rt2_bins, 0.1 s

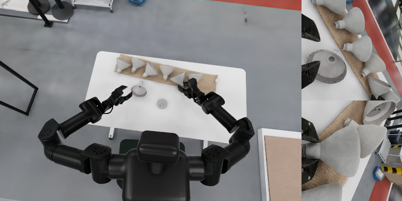R 580 -201 34, 67 38 -64, 51 -86 2, 33. L 498 180 108, 66 -49 -57, -69 -70 -19, 41. Camera 13 33 1354, 31 -1 -95, 2 -100 1

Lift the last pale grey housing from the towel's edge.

0 128 128 128 128 128 128 130 130 127 126 128 128 128 147
